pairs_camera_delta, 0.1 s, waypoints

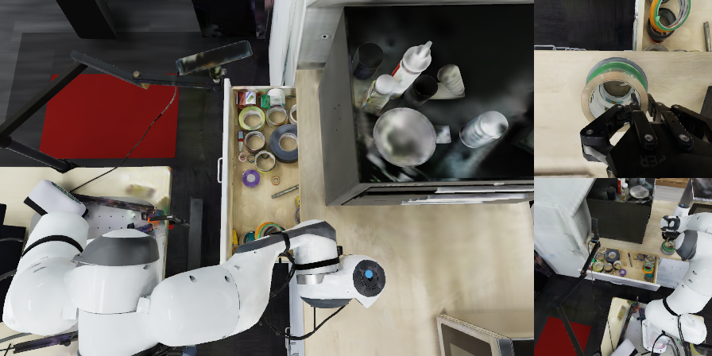R 199 273 939, 0 22 97, 0 -97 22, 16. Camera 1091, 0 -22 -97

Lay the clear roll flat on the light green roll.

position x=+0 y=+1 z=+3 rotation rx=-0.3 ry=-0.1 rz=-0.2 grip=-16
